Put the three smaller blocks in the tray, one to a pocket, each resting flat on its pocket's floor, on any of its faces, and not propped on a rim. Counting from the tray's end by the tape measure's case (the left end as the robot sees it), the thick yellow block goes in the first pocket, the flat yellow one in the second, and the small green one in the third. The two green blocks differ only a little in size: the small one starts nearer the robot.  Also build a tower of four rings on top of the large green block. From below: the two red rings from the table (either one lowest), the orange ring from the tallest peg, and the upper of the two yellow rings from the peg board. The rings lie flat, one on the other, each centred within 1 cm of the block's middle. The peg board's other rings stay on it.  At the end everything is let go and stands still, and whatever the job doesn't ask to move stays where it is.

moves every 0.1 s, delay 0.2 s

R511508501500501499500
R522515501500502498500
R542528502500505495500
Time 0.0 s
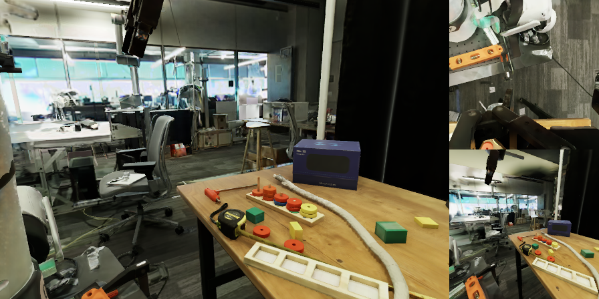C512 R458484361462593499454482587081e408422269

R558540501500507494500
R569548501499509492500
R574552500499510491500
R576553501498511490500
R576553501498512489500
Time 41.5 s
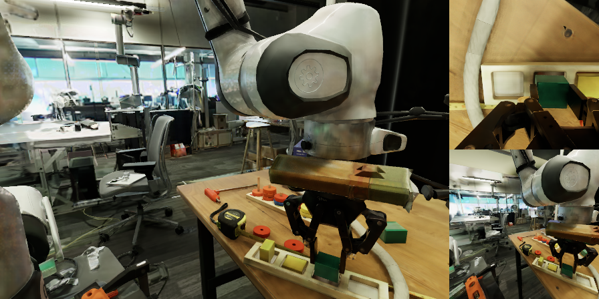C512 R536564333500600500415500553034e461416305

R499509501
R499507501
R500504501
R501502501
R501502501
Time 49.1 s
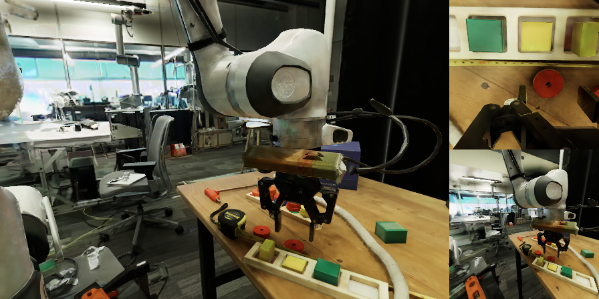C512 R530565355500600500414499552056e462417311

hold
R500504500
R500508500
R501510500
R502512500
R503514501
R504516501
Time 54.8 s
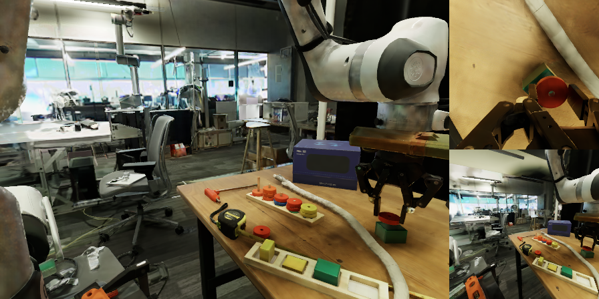C512 R578561362498600502429498570036e488433317

R505507499
R504506500
R504504500
R503502500
R503500499
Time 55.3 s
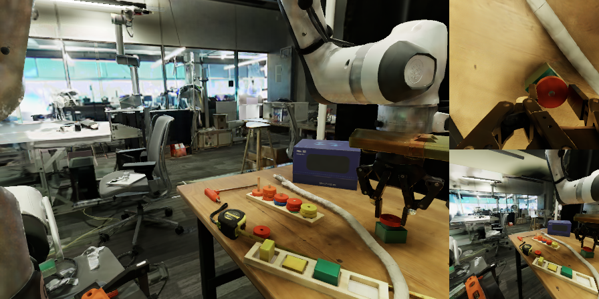C512 R579562362499600500430499572036e489433317

hold
hold
hold
hold
hold
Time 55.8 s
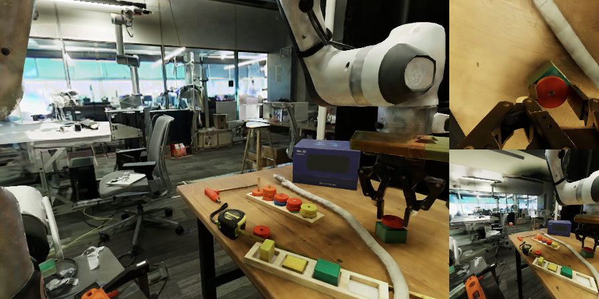C512 R580563361500600500430500572036e489434318

R498502501
R498504502
R498504502500500500519
R498503502500500500519
R498503502500500500519
R498502501500500500512
R498501501
R498501501
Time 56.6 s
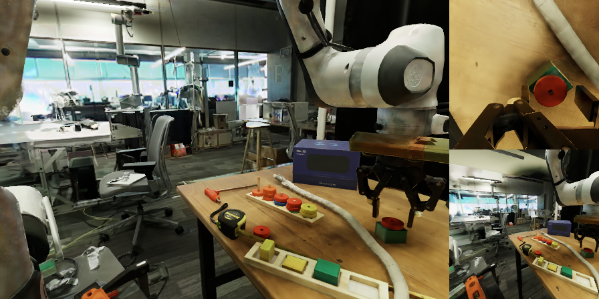C512 R580563362500600500430500572055e489434318

R498501501
R498501501
R498501500
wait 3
R493490500500502500500
R487479501500503500500
R465476503500507500500
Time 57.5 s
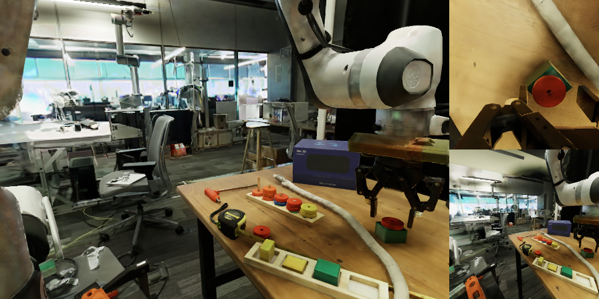C512 R580564362500600500431500572055e488433318

R443475504500510501500
R421479505500514501500
R409483505501516500500
R403485504501519500500
R401486502501520500500
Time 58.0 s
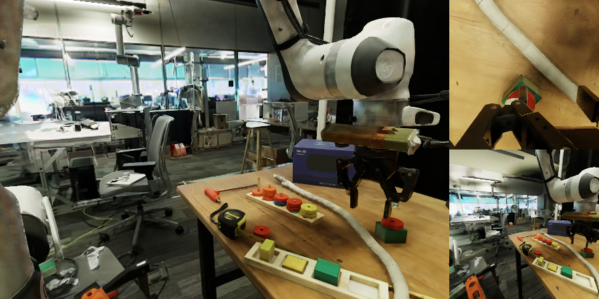C512 R564559365500600499440501580055e479427317

R404486502502520500500
R408485501502519500500
R418487501502516500500
R428489500502513500500
R446498500502509500500
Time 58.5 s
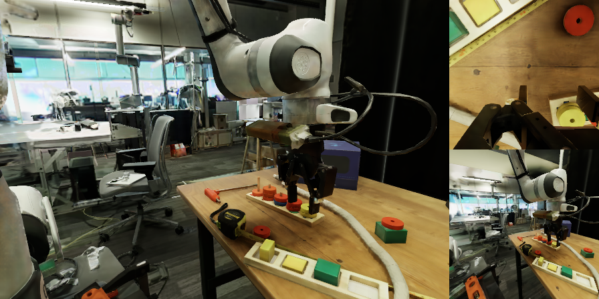C512 R531557368500600498459501591055e462417314

R460505499502506500500
R477505499502504500500
R488502499502503500500
R495498500
R497495502
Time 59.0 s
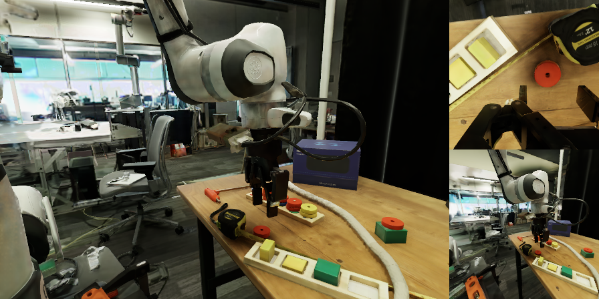C512 R517560368500600499466501594055e453415312

R498495502
R498495502
R498495502
R498496501
R498497500
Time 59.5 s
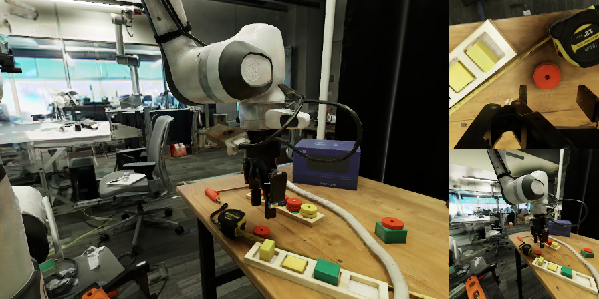C512 R517559368501600500467500595055e453414311

R498499499
R499500498
hold
hold
hold
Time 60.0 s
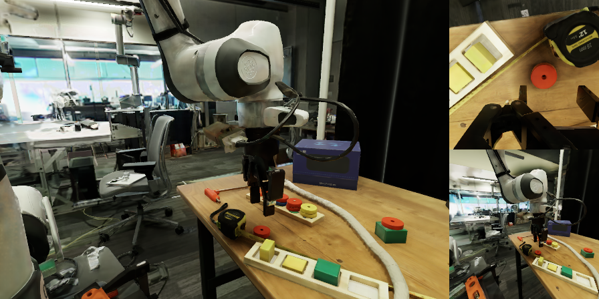C512 R516558369501600500468500595055e452414311

hold
R501510499
R501517499
R501520499
R502523501
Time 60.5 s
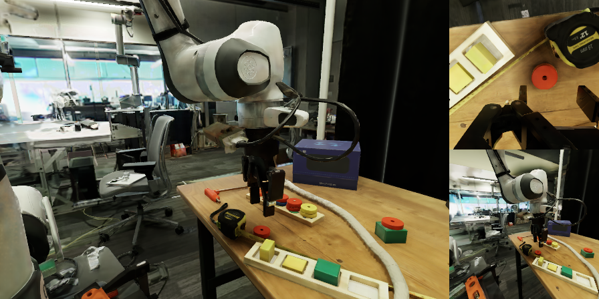C512 R515559368500600500467500595055e453414311

R504523502
R505522502
R506520502
R506518502
R506515502
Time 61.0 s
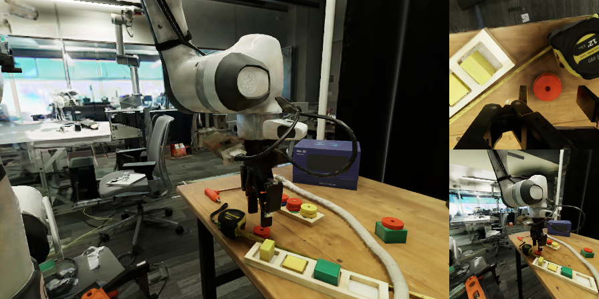C512 R514565368499600500468499595055e456416314

R507514502
R507514502
R507514502
R507512502500500498491
R507510501500500498491
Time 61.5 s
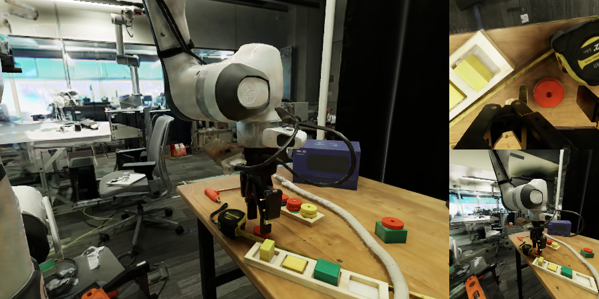C512 R514568368499600500467499594055e459417315

R508508501500501498494
R508507501
R508506501
R507506502
R506506502
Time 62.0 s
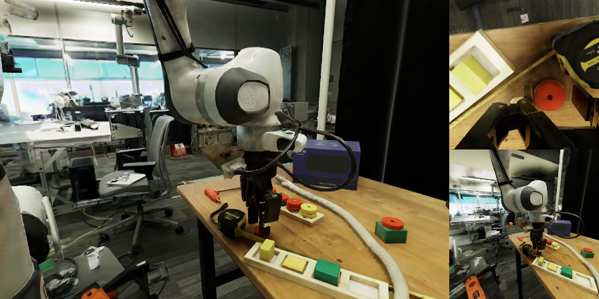C512 R514569368499600501467499594045e460417316

R504504502
R503502502
R502500503
R501499502500500500460
R500499501499499500460
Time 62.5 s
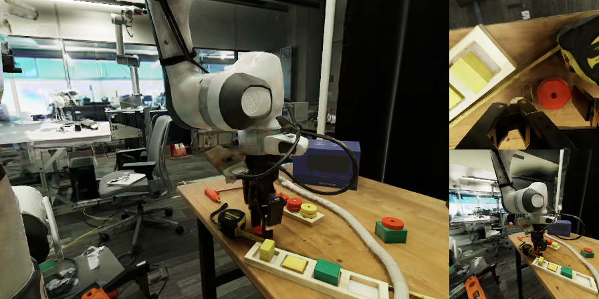C512 R516571368500600500468500595045e462418317

R499499500499499500460
R498500500499500501465
R498500500500500501465
R498500499500500501465
hold
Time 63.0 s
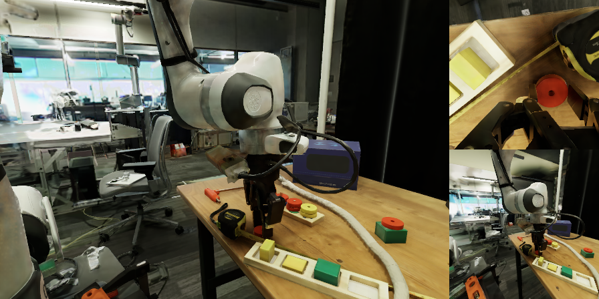C512 R516571368501600500467500594036e462418317

hold
hold
hold
hold
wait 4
R501488499499500500490
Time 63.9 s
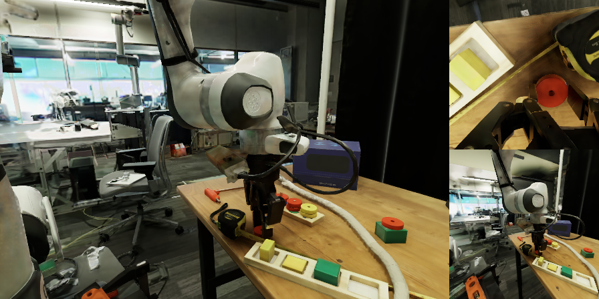C512 R516571368500600501468499595036e462418317

R503476499499502500490
R522466498500506500490
R540458498501510499490
R562462495501514498490
R576470492501518498490
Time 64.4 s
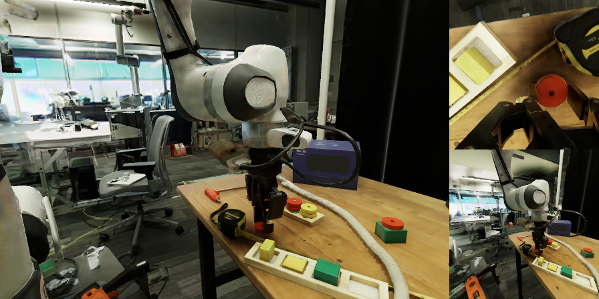C512 R519565368498600499472500596036e461417315

R584481490500521499490
R587491491500523499490
R588498494500524500490
R588502496500524500490
R584504497499522500490
